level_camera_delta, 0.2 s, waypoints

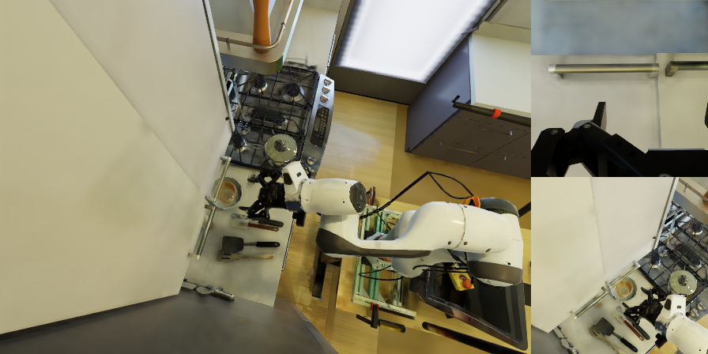R -63 733 230, -80 57 20, -25 0 -97, 88. Camera 1352, 0 93 36, 100 0 0

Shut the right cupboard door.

done
